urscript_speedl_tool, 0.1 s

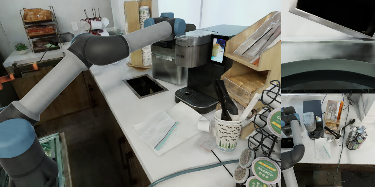R 128 397 1068, -5 100 -4, -70 0 72, 32. Camera 488, -4 48 87, 100 8 0

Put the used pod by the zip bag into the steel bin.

speedl(in_tool([0.001, 0.000, -0.004, 0.00, 0.00, 0.00]), a=5)
rq_move(82)
